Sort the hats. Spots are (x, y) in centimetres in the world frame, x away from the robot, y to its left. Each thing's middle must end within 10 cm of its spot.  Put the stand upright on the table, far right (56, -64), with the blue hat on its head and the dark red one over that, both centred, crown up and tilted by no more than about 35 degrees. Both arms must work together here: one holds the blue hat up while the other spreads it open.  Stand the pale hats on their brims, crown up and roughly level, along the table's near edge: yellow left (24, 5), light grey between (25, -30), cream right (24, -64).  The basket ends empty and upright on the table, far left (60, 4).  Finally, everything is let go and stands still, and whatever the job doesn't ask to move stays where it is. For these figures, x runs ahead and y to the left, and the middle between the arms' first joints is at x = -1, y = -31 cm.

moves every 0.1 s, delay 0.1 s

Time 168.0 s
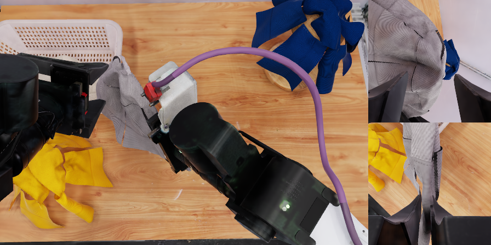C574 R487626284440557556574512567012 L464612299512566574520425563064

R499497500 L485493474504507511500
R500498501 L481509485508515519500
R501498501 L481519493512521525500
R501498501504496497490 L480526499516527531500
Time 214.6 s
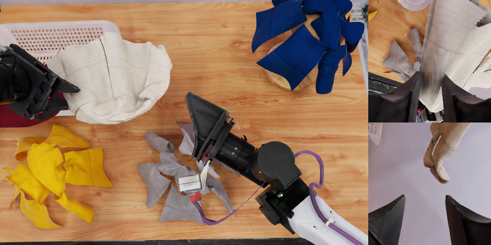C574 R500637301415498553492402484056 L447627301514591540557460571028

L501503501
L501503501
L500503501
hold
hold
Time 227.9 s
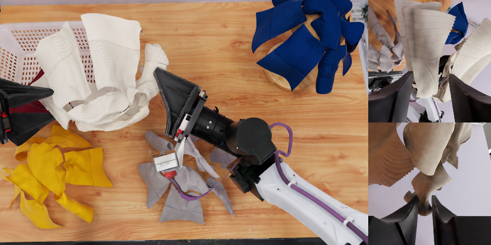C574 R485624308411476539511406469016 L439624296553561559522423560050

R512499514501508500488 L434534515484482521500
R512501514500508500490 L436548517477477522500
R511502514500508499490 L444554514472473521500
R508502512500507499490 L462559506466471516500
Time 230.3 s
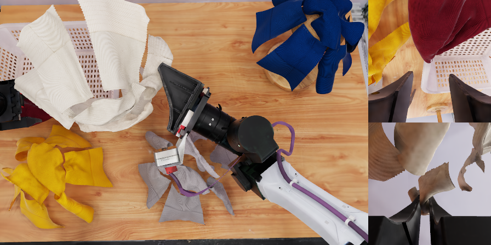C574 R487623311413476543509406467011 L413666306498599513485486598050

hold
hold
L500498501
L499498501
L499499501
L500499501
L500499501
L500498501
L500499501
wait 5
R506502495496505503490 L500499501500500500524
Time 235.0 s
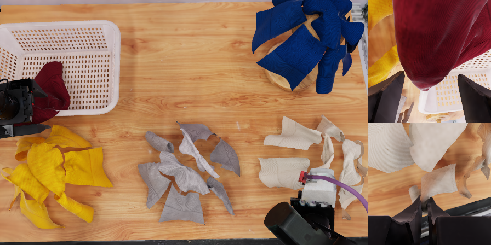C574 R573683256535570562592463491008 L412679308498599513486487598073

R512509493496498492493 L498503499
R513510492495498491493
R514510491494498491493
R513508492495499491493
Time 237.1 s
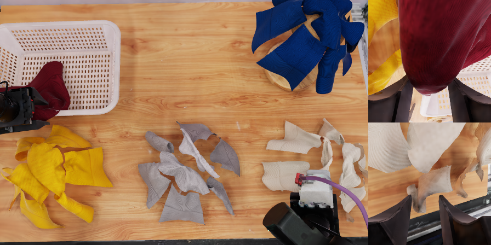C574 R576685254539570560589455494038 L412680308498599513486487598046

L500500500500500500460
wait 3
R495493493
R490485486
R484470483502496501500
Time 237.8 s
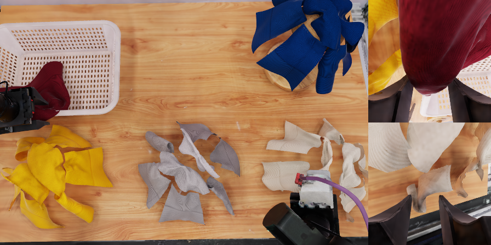C574 R575685254539570560589455495038 L412680308498599513486487598046

R481457485506494502500
R485448495511488502500 L500487500
R490444505515482501500 L500475500
R491437514519474501500 L502456502501501500490
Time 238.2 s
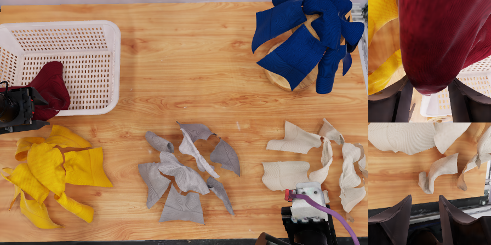C574 R567675250527569568590457507038 L412680308498599512486488598046

R488430520522466501500 L502440505503502500490
R483429525524461497500 L509426510508507500490
R478430528525458494500 L517420511510512500490
R467438533526457490500 L527419509512517499490
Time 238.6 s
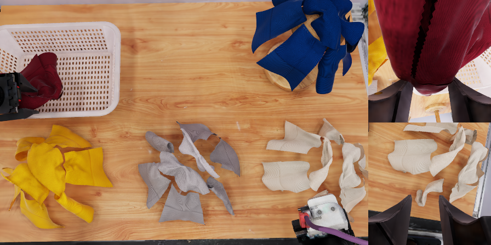C574 R564657253499555584587459528038 L411662311497598519488481598046

R457442537527455488500 L537422508513522499490
R445450540528451486500 L552439493510528498490
R435455541530446485500 L563453482509532497490
R427454541532441485500 L574469467507536496490
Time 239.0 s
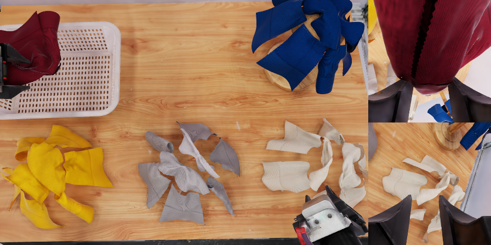C574 R560648262479542588570444543038 L420639315502594534508466594046

R422450538534439486500 L580472458509539495490
R419449537535438487500 L576468455512538495490
R419452535535439488500 L571467457514535494490
R417454537537441491500 L559471468514530494490
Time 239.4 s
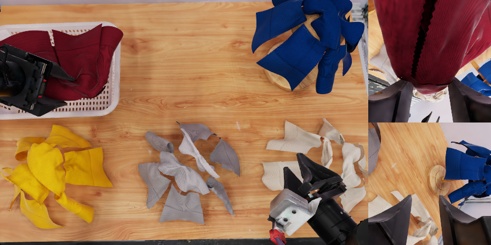C574 R546643274448533579537425556038 L443635305518593532540463584046

R416454539540442494500 L550479476511525495490
R415452542543445498500 L538484485510519495490
R417447544545449502500 L530485490509515496490
R425442541545454505500 L519486495508509496490
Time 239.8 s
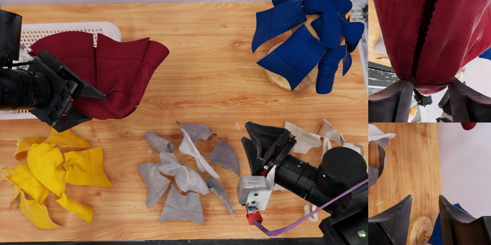C574 R525647289419530550501415553038 L458631297529590531557457570046

R432439536544458508500 L512485498508506497490
R444442526540464508500 L507485500508503497490
R452452519534469507500 L506485500508502497490
R464460509528475506500 L506485500507502497490
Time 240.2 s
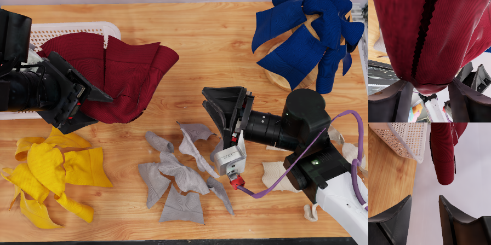C574 R507642304405517527490404527038 L460631296531590530560457567045

R472465504522479505500 L506485500507502497490
R481470496517484505500 L506487500506502497490
R486473492512488504500 L504490500505501498490
R490476490510490504500 L503494501503501498490
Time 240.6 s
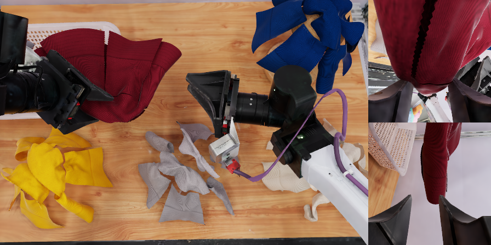C574 R501639309402512516489401511038 L461629296533588534560452564045

R491478491508491504500 L501499502
R492479492507492504500 L500502502
R492480493506493504500 L500503501
R493483494505494503500 L499503501
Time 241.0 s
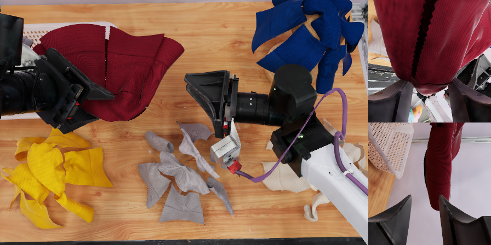C574 R500637308401510513490401507038 L462627296535586536560450562045

R495489495503496502500 L499503501
R496496496501497501500 L499503501
R498501498 L499503501
L499503501
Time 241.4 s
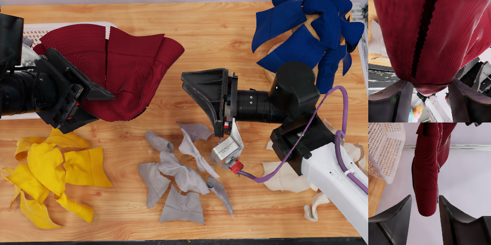C574 R499633307401507509493400502038 L462627296535586536560450562045

R500502501 L500503500
R501502501 L500503500
R501502501 L500503500
L500503501
L500503500
L500503500
hold
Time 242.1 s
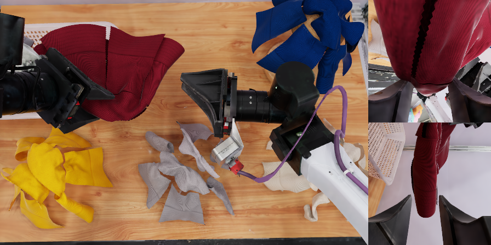C574 R499633307401507508493400502038 L462627297535587536560450562045

hold
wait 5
R501501501499501500532
R500501500499501500532
R500501500499500500523
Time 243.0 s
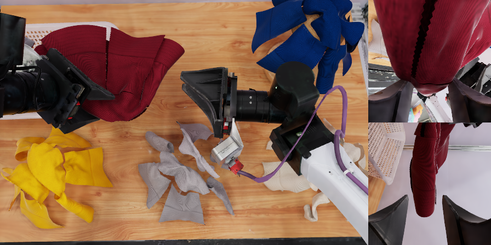C574 R499633307401507509493400503058 L462628297535587536560450562045

hold
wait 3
R492501500500499503500
R483502501500498505500
R475502503500497507500
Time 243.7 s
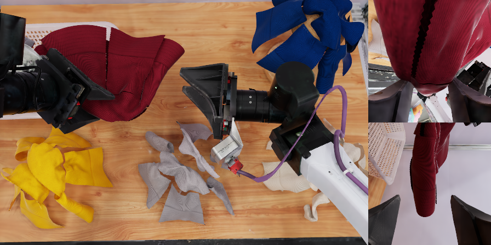C574 R498633307401506509494400504070 L462628297535587536560450562045

R472503504500498508500
R474498504501499507500
R476492504503501505500
R479487504504501504500
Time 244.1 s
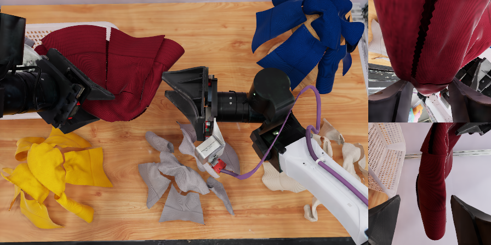C574 R489637307400502504498400508070 L462628297535587536560450562045

R482484506505502503500
R489484507505502503500
R495487506505502503500
R498489505504502502500
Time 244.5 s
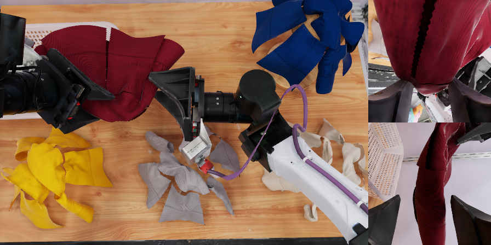C574 R484636307400501504499400507070 L462628296535587536560450562045

R499489505504502502500
R499490504504502502500
R498490504504501502500
R498491503503501502500
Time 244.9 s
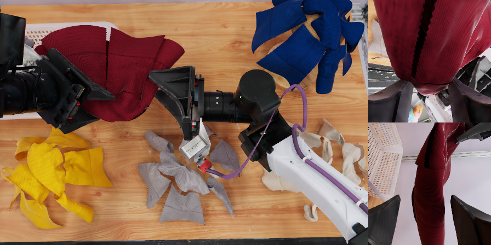C574 R484636307400501505500400506070 L462628296535587536560450562045

R499493502503501501500
R499496500
hold
R500499499501500500460
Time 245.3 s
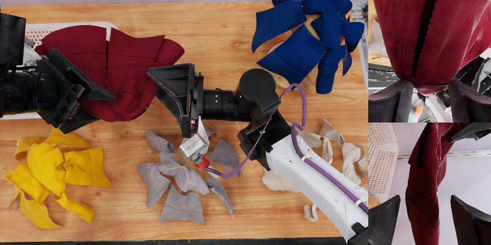C574 R483634308400499506501400504070 L462628296535587536560450562045

R501499499501500500460
R501499500500500500460
R501499499501499500461
R501499499500499500462
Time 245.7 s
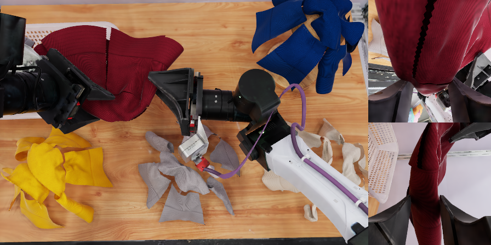C574 R483634308400499506501400504039 L462628296535587536560450562045

R501499499501499500462
hold
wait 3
L500500500500500500517
L500500500500500500517
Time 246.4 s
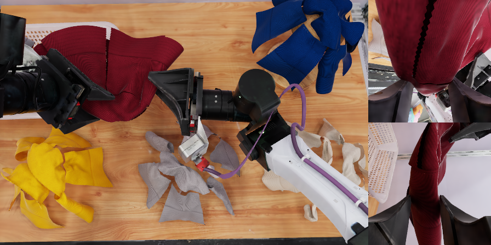C574 R483634308400499506501400504039 L462628296535587535560450562045

L500500500500500500516
hold
hold
hold
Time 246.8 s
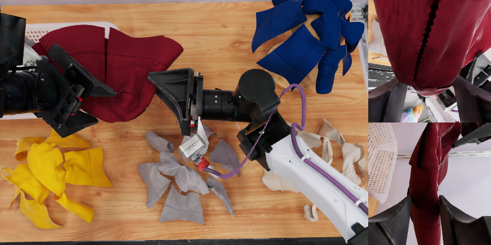C574 R483634308400499506501400503038 L462628296535587535560450562061

hold
L494491495503498498500
L487482490506497495500
L481473482511494490500
L476461476518492485500
L482463471527490480500
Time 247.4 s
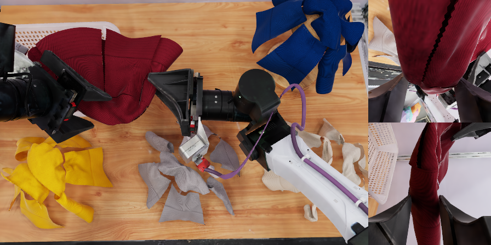C574 R483634307400499504501400503038 L459627293537585537557447563061

R501499503 L490468470533488477500
R503498504494504502490 L504479477536487474500
R505497504488507504490 L514478490539487473500
R508495505477510507490 L526478507537488474500
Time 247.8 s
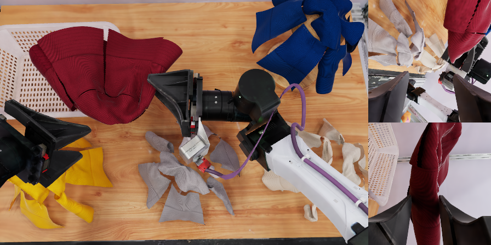C574 R483634307400499504501400505038 L455626278544565561539424553061

R512493505469514509490 L535478516534489477500
R517492503462516511490 L536476524529490480500
R518488502458518513490 L530477528524489483500
R518489502455519514490 L522475529521488485500
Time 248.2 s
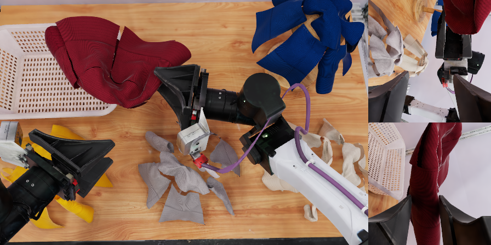C574 R486633310402497518509405531037 L467630277552540576524408532061

R517494502452519514490 L519475526519488487500
R517502502449519514490 L520479522516490488500
R516505502447519514490 L520482520515491489500
R516503503448519514490 L520484519514491489500
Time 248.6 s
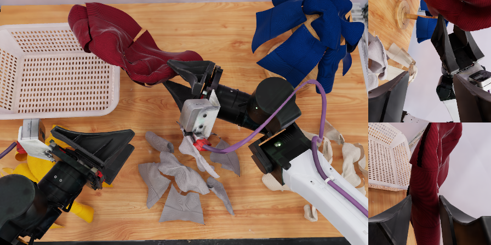C574 R491628311407497537527427563037 L475631282550527582517404522061

R516497503449519515490 L520485517514492489500
R516493501451519516490 L519484516514492489500
R516493499451518517490 L519482515514492488500
R516496499452516520490 L517482514513493489500
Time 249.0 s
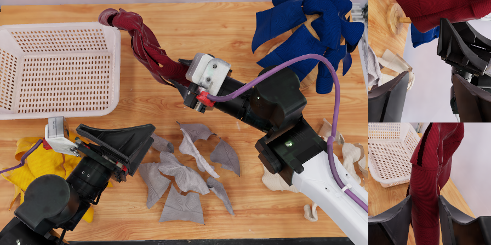C574 R494627313415509551546466582036 L484634286549520585513402515061

R516498499452515522490 L515482512512493489500
R515501499453513526490 L506480510510494490500
R513500498455511529490 L500479507508495491500
R509499498456510531490 L496479505507496492500
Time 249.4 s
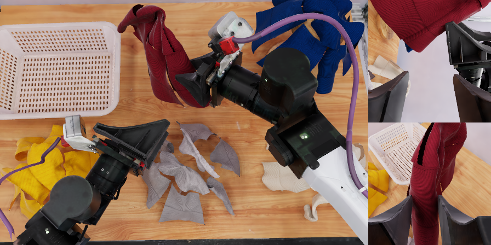C574 R499626314420518558560513579035 L489635289547512588509401509061

R506498497458509533490 L496482503505497494500
R503497496458507534490 L497486503504497495500
R501498497459506534490 L497489502503497496500
R501500497459506534490 L497490502503497496500
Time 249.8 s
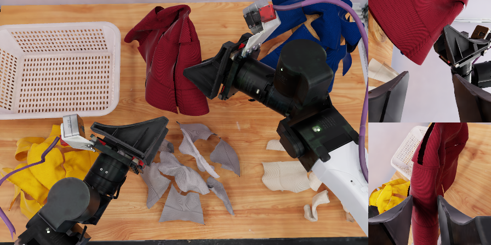C574 R503625316423520560559558556034 L489632290546507589506400505061

R501503498459506534490 L498493501501498497500
R501506498462505532490 L500496500
R501508499464504529490
R500506500470503525490 L501499498
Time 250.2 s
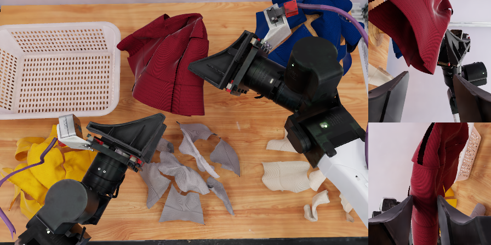C574 R506623317423521560542588523034 L488631290544505590503400503061

R499504500475503522490
R499505499480502517490
R498506499484501514490
R499505499490500509490
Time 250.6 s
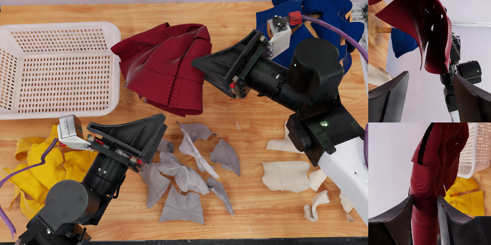C574 R507624317422521559525597499034 L488631290544505590503400504061

R498506499494499506490
R498507499497498504490
R498507499499498503490
R498508499
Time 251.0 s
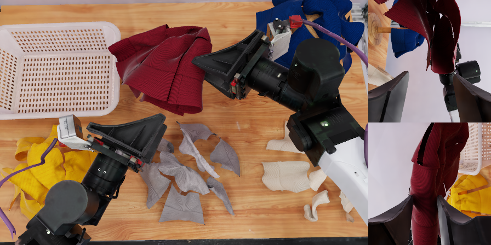C574 R507623317422520559520598493034 L488630290544504590503400503061

R498508499
R499507500
R499504500
hold
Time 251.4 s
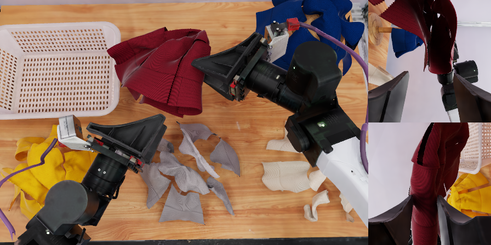C574 R506625317421520558519598492034 L488631290544505590503400504061

hold
hold
hold
hold
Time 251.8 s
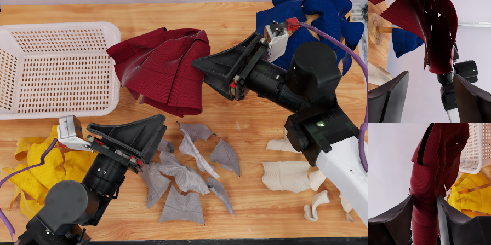C574 R506625317421519558518598493034 L488631290544505590503400504061

hold
L501499500501500500460
L500499501501500500460
L500499501501500500460
L500499501501500500477
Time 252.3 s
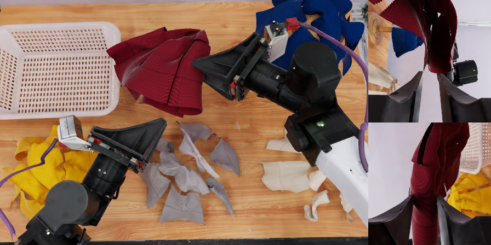C574 R506625317421519558518598493033 L488631290544505590503400504020

L500499501501500500482
L500499501501500500495
hold
hold
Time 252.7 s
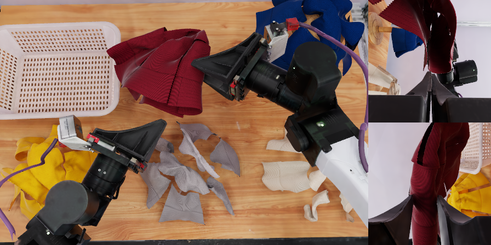C574 R506625317421519558518598493033 L488631290544505590503400504000

hold
hold
L500502501
L500503501
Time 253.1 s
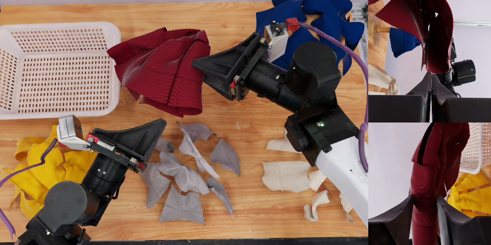C574 R506625317421519558518598493033 L488630290544504590503400503000

L501503500
L503500510499500502500
L506497519498500503500
L508494530498500503500
L508491536499500503500
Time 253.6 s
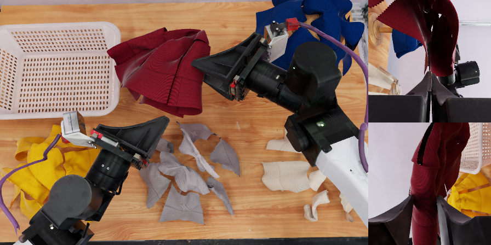C574 R506625317421519558518598493033 L490631293544506589505400504000

L508495536
L510499535
L510500534
L510497534
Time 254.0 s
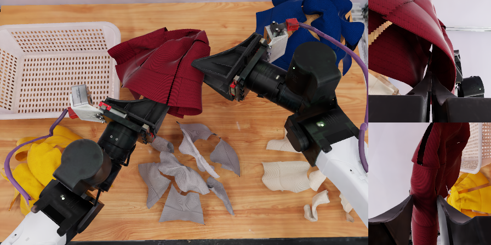C574 R506625317421519558518598492033 L493631304544509589508401506000

L506487531
L503479529502500498500
R496499496 L497466523503500498500
R496499496 L493458518
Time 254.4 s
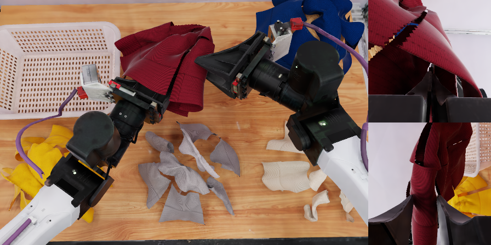C574 R508625319423520560518598492033 L495631314545510589508401507000

R495499495500497500490 L491456514
R495499494500496500490 L491457513
R495499495500497500490 L490462512
R497499497 L489466512498498501500
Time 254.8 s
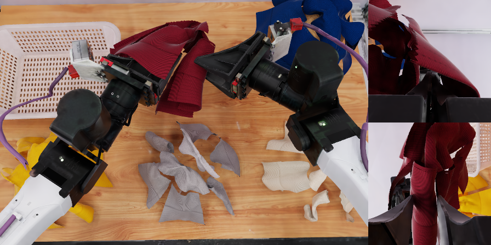C574 R508625319422520560518598491033 L495618317547506588507400504000

R498500498 L488469513498497500500
L487470514500496499500
L486474512501495498500
L485476511503494497500
